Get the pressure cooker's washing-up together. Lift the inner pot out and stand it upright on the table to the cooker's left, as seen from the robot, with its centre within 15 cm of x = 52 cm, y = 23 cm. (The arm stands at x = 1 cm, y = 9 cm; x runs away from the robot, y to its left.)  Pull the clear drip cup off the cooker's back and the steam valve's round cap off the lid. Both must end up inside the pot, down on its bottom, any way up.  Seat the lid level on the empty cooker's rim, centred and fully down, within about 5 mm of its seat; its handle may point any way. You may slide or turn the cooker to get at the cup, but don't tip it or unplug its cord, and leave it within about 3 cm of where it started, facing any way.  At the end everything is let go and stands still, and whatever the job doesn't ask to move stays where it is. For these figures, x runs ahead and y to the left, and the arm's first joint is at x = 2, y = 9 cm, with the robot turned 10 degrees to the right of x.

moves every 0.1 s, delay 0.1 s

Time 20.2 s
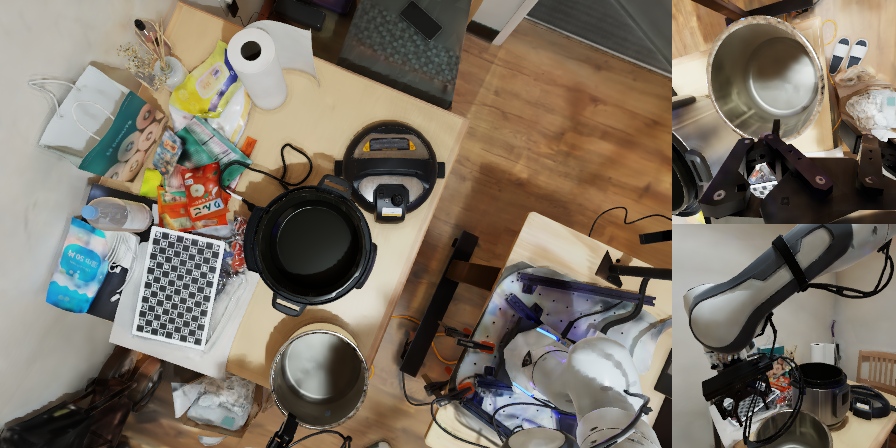C588 R474747149515596522446527420077e573641163

R515454574499501500506
R517464577499500501500
R518472577498498502500
R519483579496497503500
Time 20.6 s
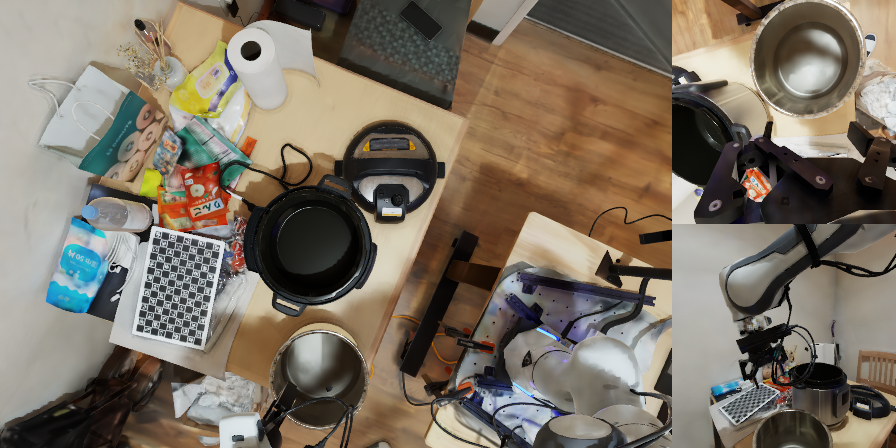C588 R475733171515597521446526420087e580635169

R518491580495496504500
R516498581494496505500
R515501582493495506500
R514502581493495506500
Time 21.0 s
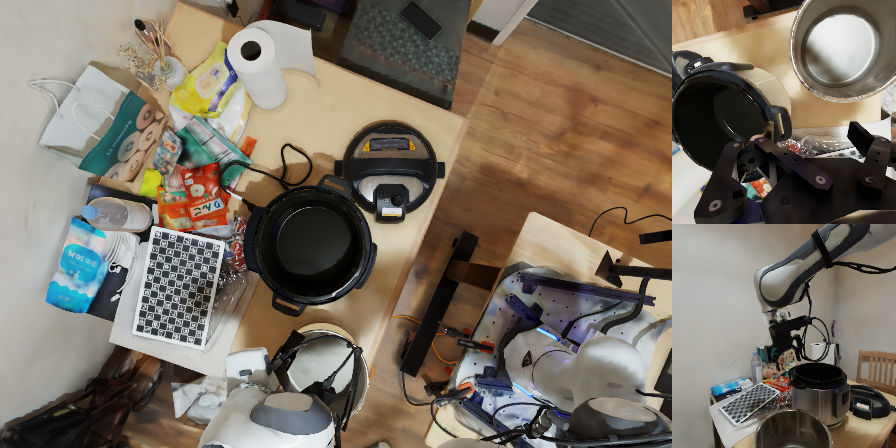C588 R478729196513598517448521417087e585632176

R513501580493495507500
R512500579494495507500
R511499579494495507500
R510500579494495506500
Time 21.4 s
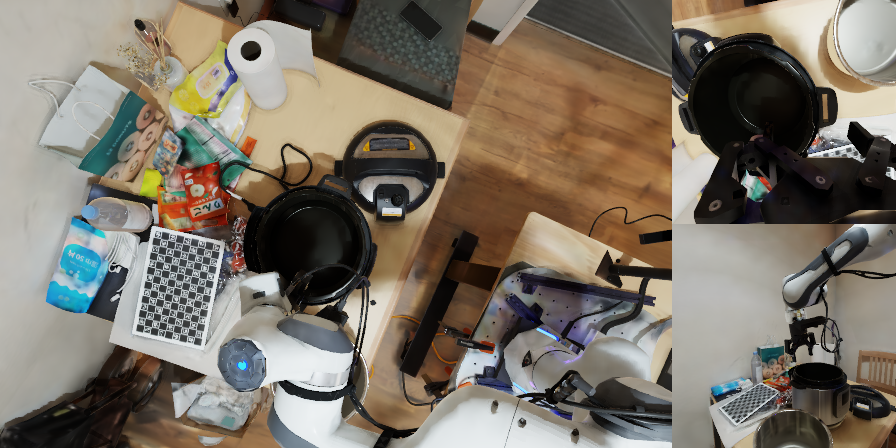C588 R482730222508599509451512413087e587631182

R507501580494495506500
R503501582494495506500
R500503584495495506500
R496504560497497504500
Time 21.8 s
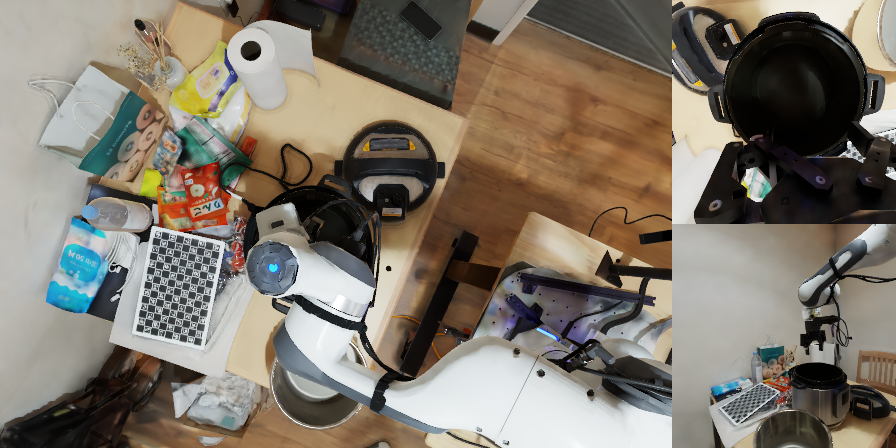C588 R487728246503600502456503410087e587632189

R494504535
R493504512
R493502501
R496500499
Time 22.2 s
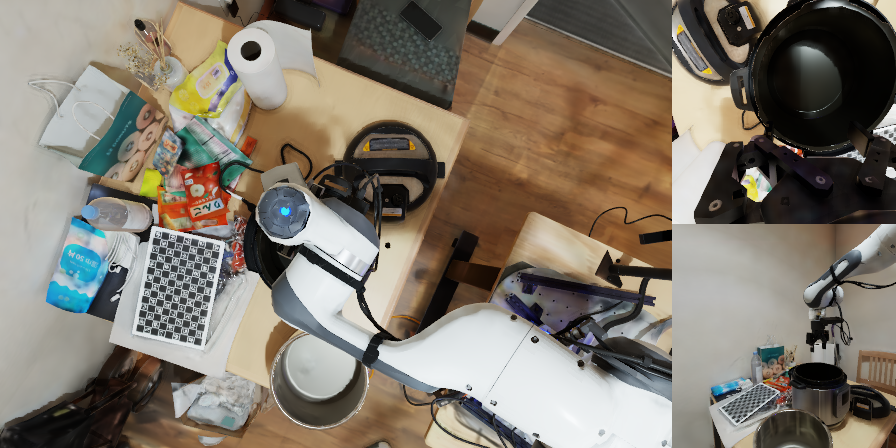C588 R487730258500600500457500410087e584635194

R498499500
hold
hold
R501501502
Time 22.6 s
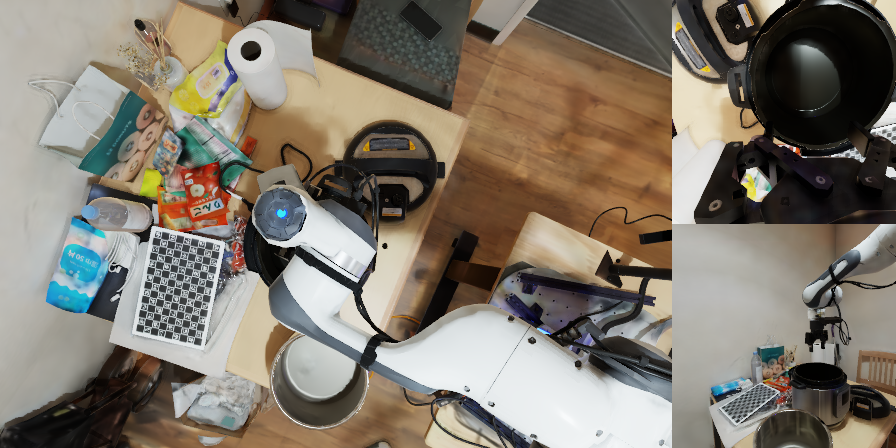C588 R486729258500600500458500409087e583635194

R501501502
R501501502
hold
hold
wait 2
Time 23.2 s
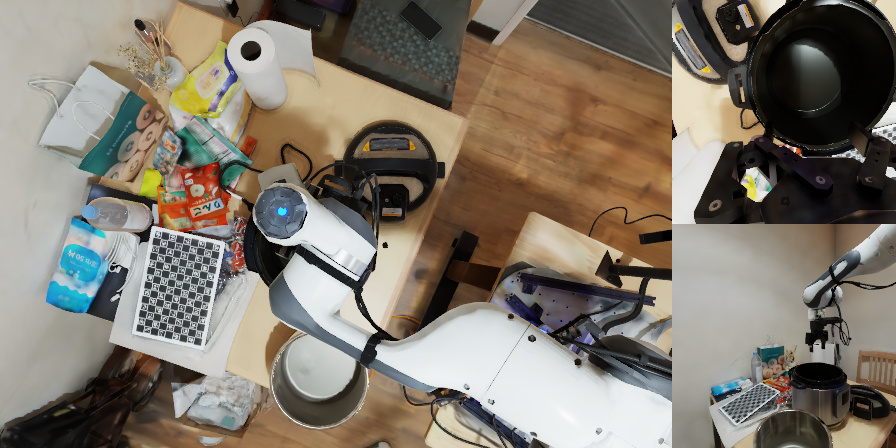C588 R486730258500600500458500409087e583635194

hold
hold
hold
hold
R521503516501494500483
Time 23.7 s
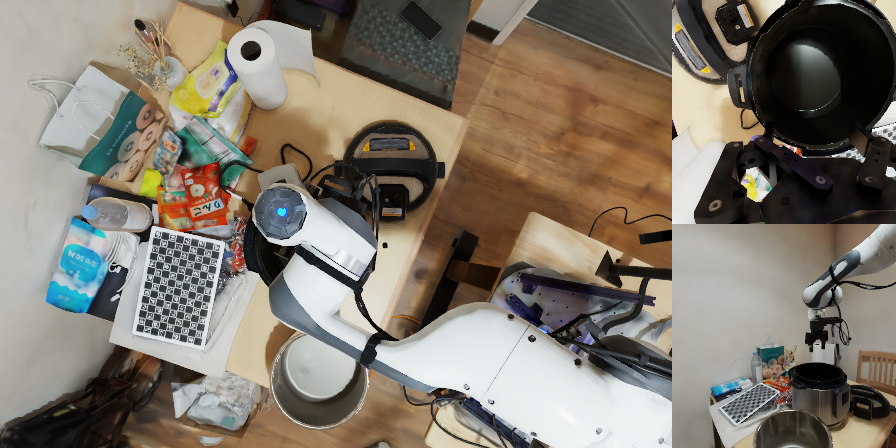C588 R486730258500600500457500410087e584635194

R542507531500488500483
R562510543500483500485
R573511549500481501495
R577510547500479502500
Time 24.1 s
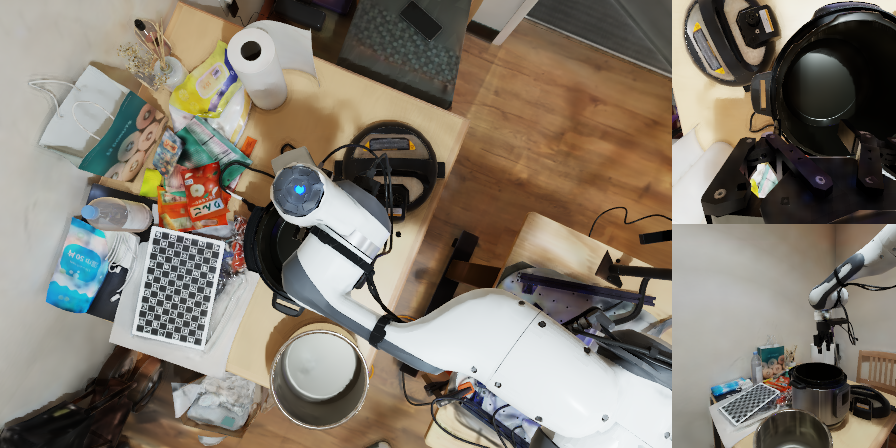C588 R496732268502600500466501406070e586635197

R577509543500478503500
R575509539500478503500
R573510537500479503500
R566524533500483503500
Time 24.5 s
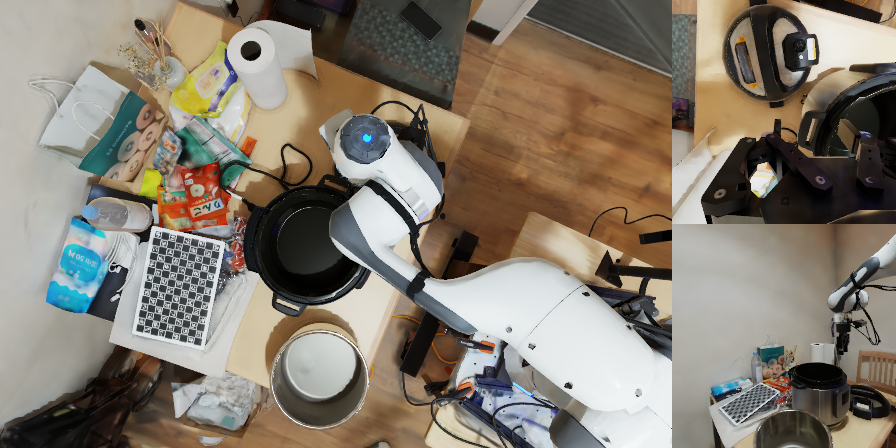C588 R518736285503600499485500401070e593633200

R559537529501488503500
R548554523500492504500
R539565519500495504500
R524577512500497503500
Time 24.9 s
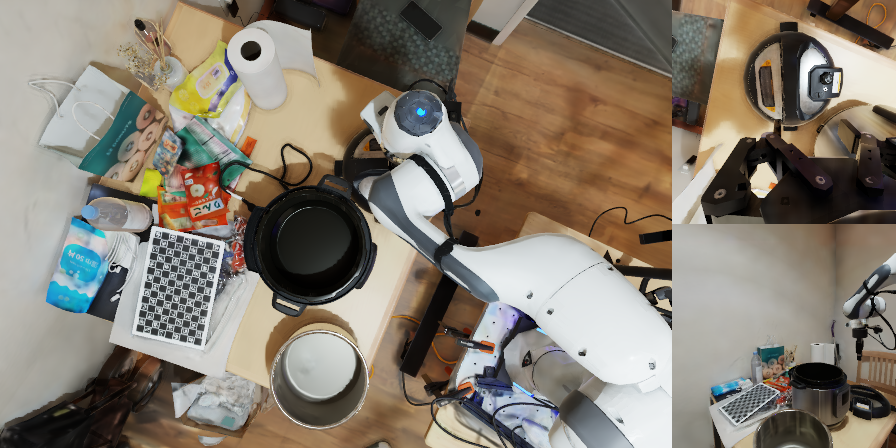C588 R537746295503600500496500400070e595633204

R513584507500498503500
R504561502500498503500
R500536500501498503500
R498512500501499503500
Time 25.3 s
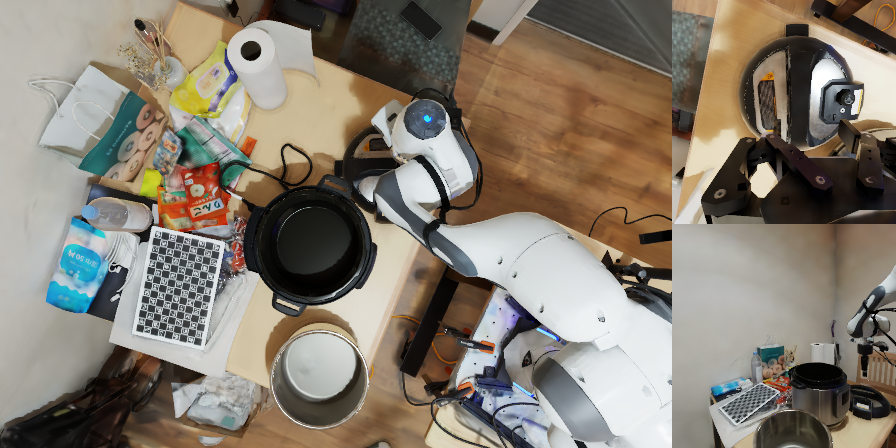C588 R542768297503600499497499400070e591639211

R497497500501499504500
R498493500501499504500
R498493499501499504500
R500494498501499503500
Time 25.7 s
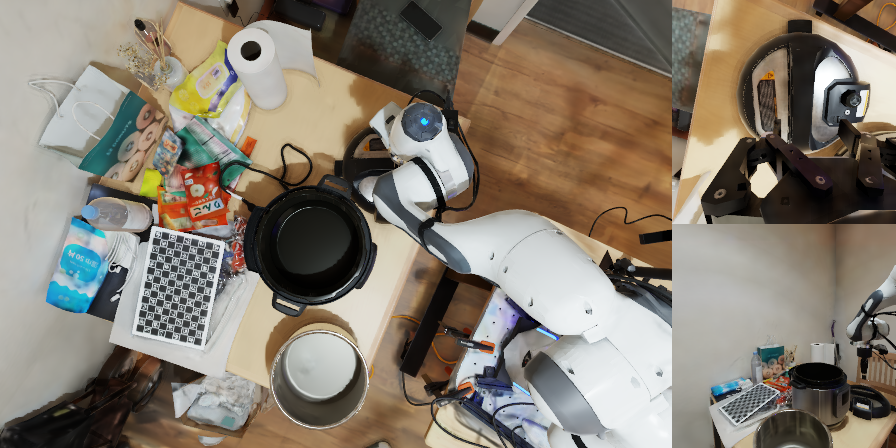C588 R541771298502600500497500400070e589640212

R502496497
R504499497
R505500497
R504501498
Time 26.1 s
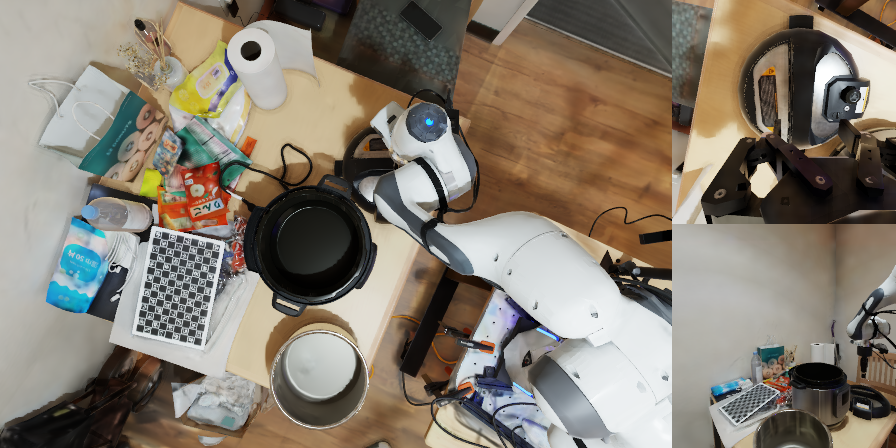C588 R541769298500600500498500400070e590639211

R502501499
hold
hold
hold
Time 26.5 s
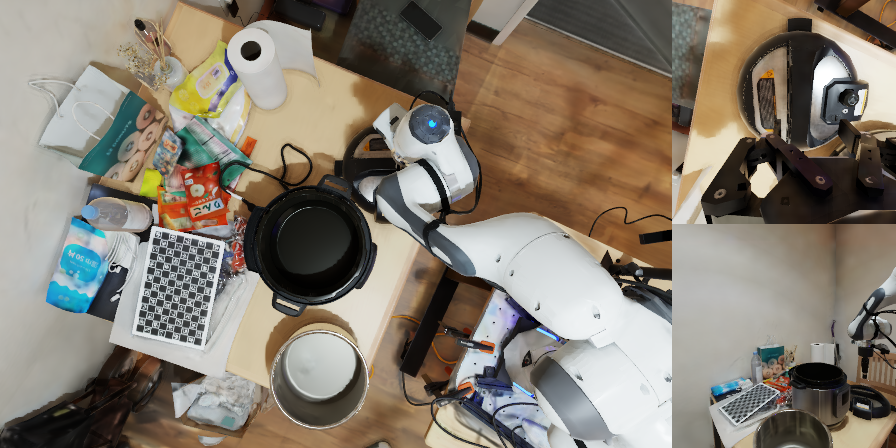C588 R542769297500600500498500400070e590639211

hold
R500516501500500500491
R500533501500501500491
R501548502500501500493
R501558503
R498557503
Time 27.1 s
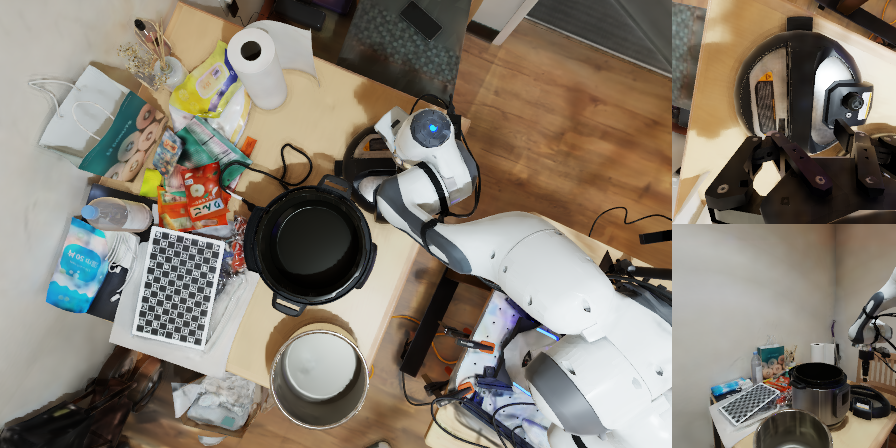C588 R543776297499600501497501400061e589641212

R496552504
R495539504
R494527506
R493518507
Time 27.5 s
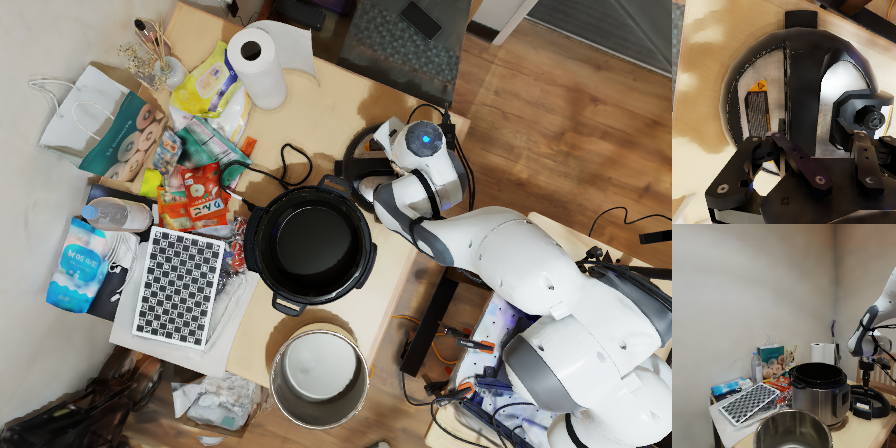C588 R544789296501600501497501400061e584647217

R493513507
R493510507
R493508506
R493508506
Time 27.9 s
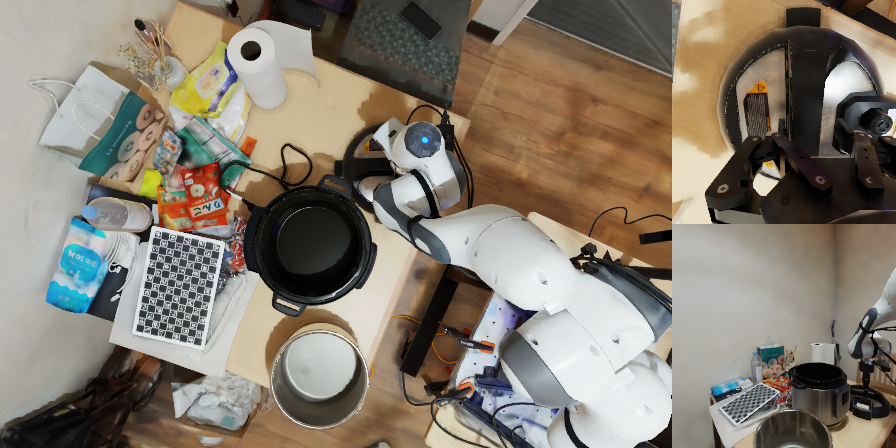C588 R544791296501600501497501400061e584648218

R493508505
R493508505499500501460
R495508504499500500460
R497506504499500500460
R498504502499500500460
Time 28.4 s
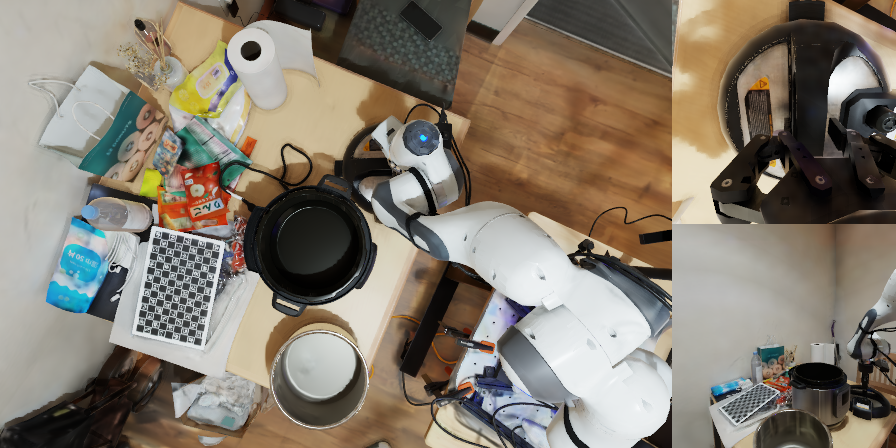C588 R543793297500600501497501400044e583649219

R499501500499500500461
R500499499499500500470
R500499498499500500470
R500499498499500500470
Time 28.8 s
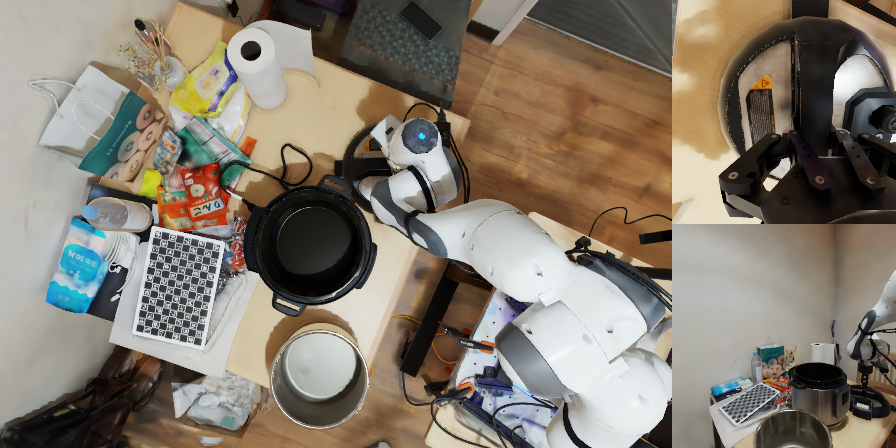C588 R542793298500600501497501400030e583650220

R500499498
R500499498
R500499498
R500499498
R500499498
R500499498
R500499498
R500499498
R500499498
R500499498
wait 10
R500487499
R500476499
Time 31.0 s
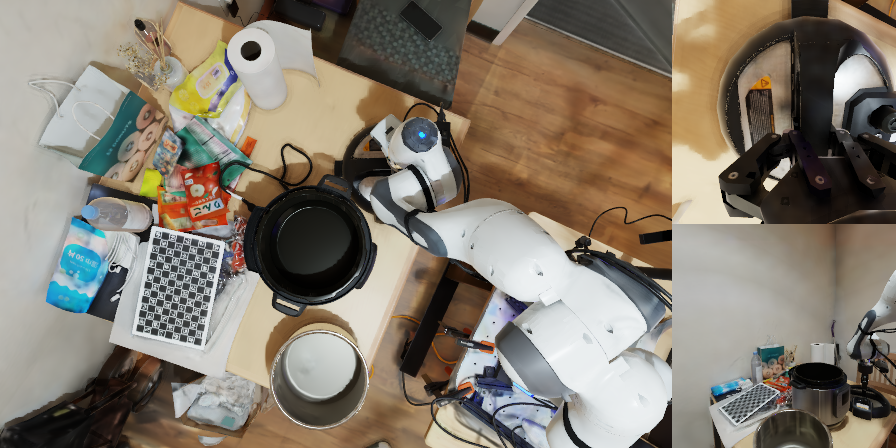C588 R542793298500600500497500400030e583650220

R501467503
R503458508
R509460521503499500490
R516466533504498500490
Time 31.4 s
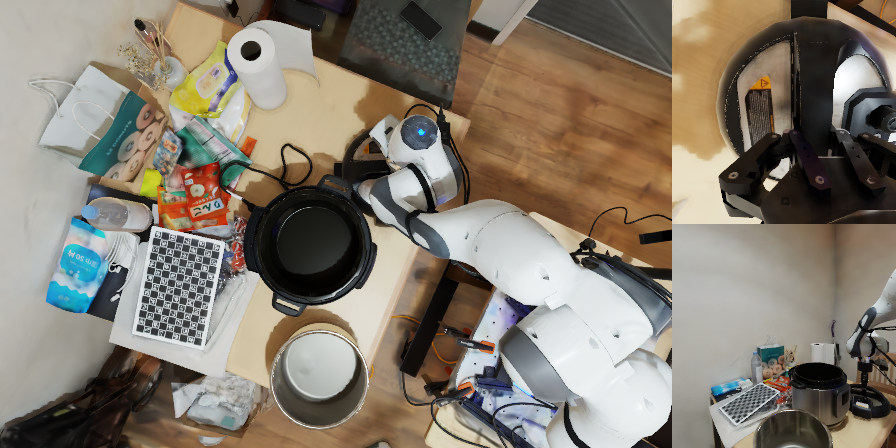C588 R542790296500600497497497400029e584649219

R523475542504497500490
R527481549504496499490
R527485552504496499490
R524488553504496499490
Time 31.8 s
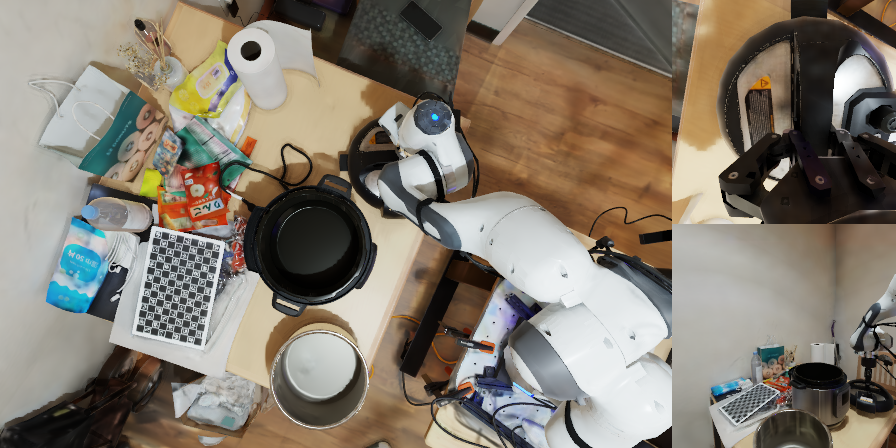C588 R547785302499600497499496400029e587648220

R517496546504497499490
R511503537504497498490
R504510528504497498490
R500514521504498498490
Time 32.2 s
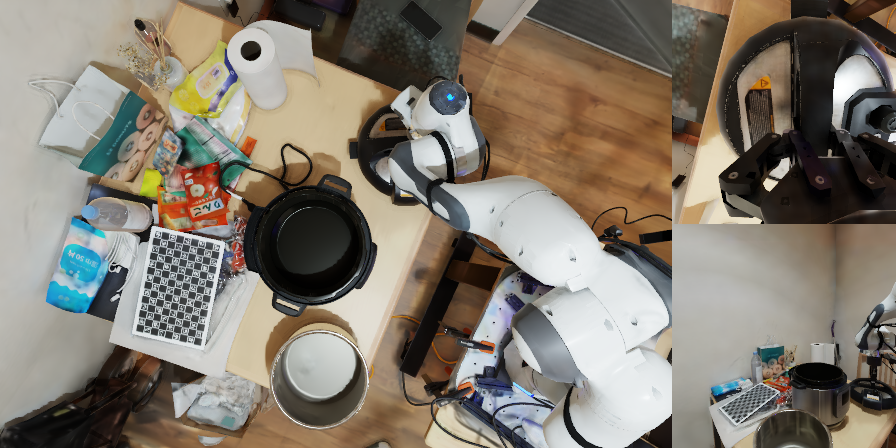C588 R553786310499600497501497400029e589650224

R499515519504498499490
R499515520505498500490
R498507522506499500490
R498500523506499501490
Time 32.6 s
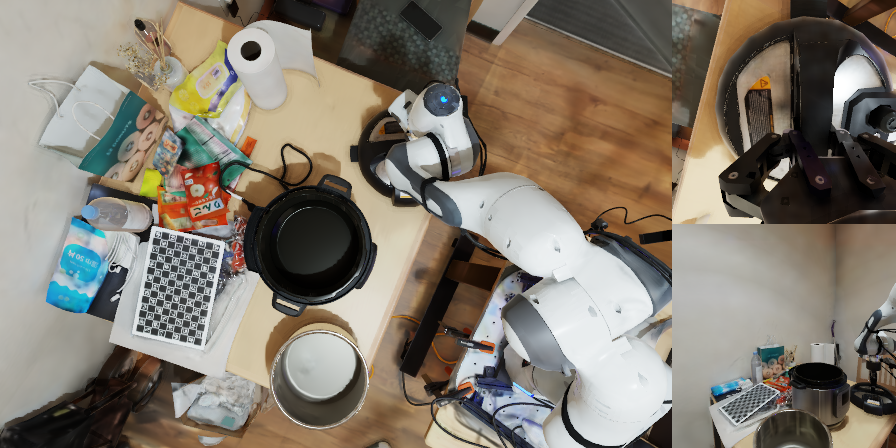C588 R553793310501600495502495400029e587654227

R499497522505499501532
R499497522505499501532
R499497521505499501532
R501499518505499500524
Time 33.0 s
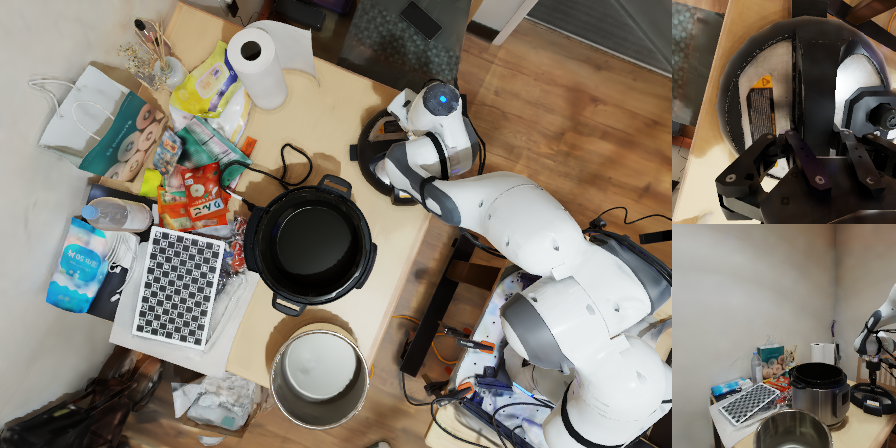C588 R552792312500600496502496400042e587654227

R503503513504499500515
R503505508503500499506
R503506504
R503506504
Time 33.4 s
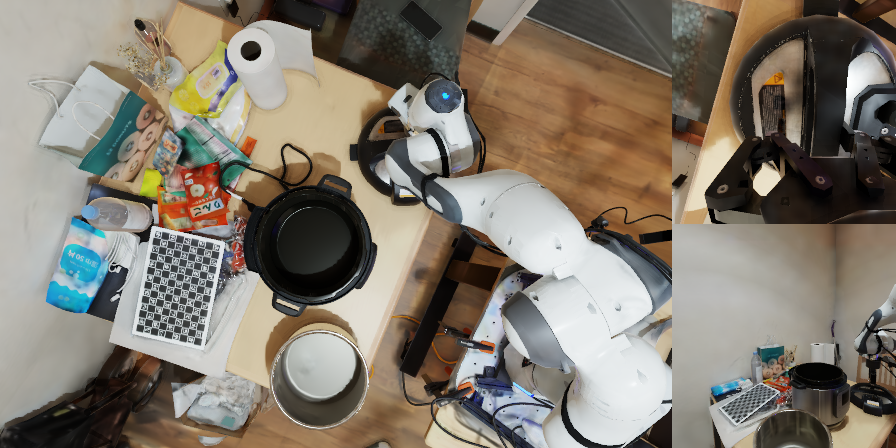C588 R552791314499600499502499400061e588655228

R503506504
R503505504
R503504503
R502501502
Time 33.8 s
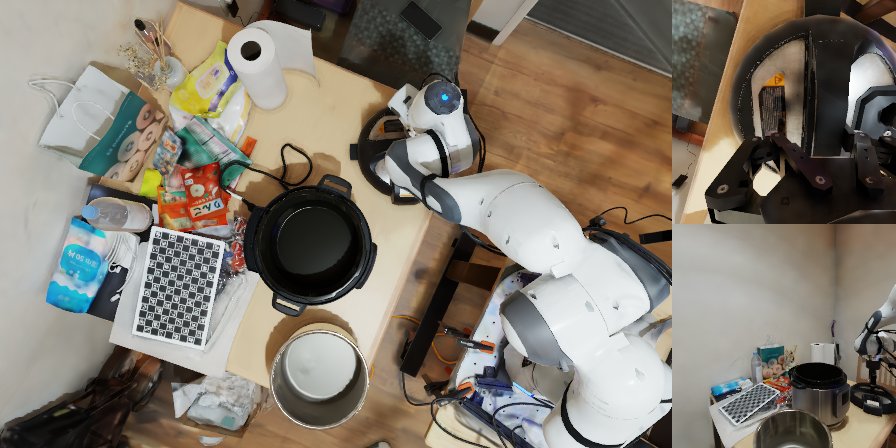C588 R552792315499600500503500400061e587655228

R501499502
R501498502
R501498501
R501498501
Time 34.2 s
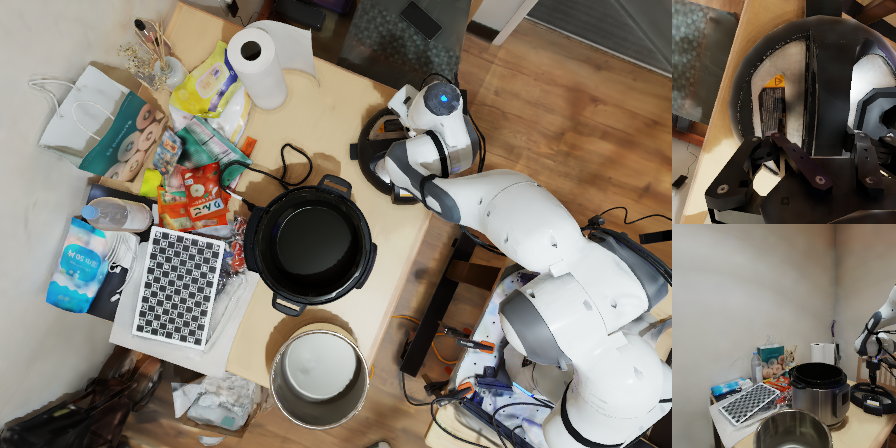C588 R553793315500600500503500400061e587656228

R501498501
R501498501
hold
hold
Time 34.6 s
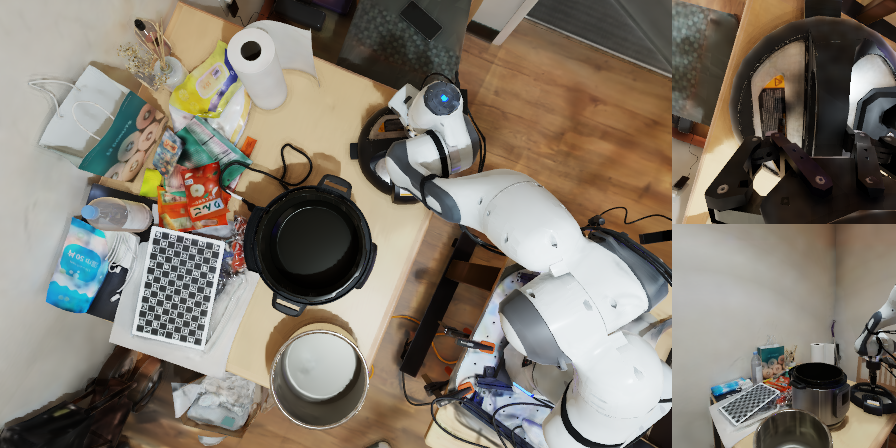C588 R553793316500600501502501400061e587656228

hold
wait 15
R499487493
R500475487
R498450486
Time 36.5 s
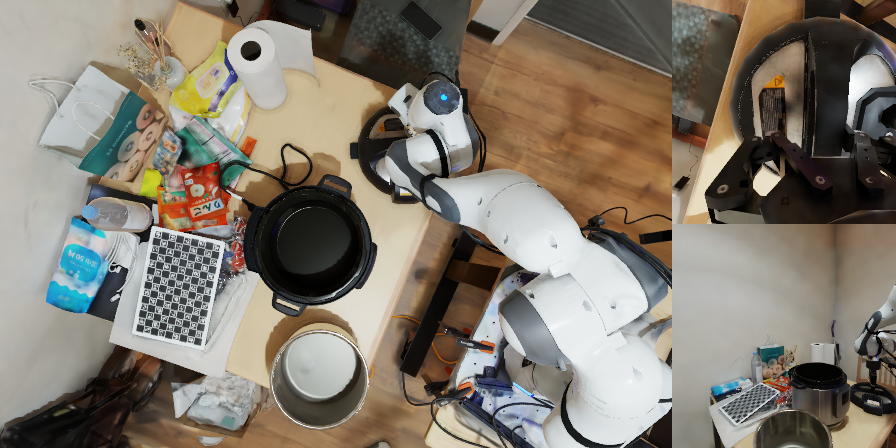C588 R553792316500600501502501400061e587655227

R497429484
R491416479499499500526
R486411473498500500526
R481413469498500500524
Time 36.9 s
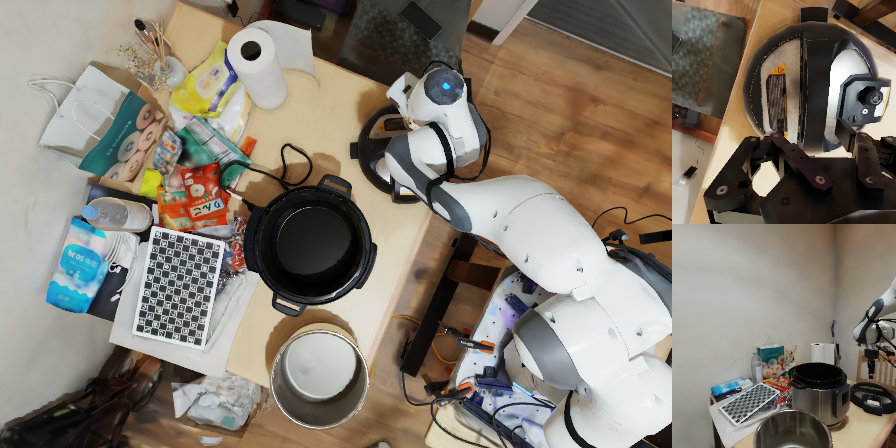C588 R549773316500600501502501400068e590647221

R479417468499500500514
R468436464499504500505
R457452461499509500500
R443471457499514500500
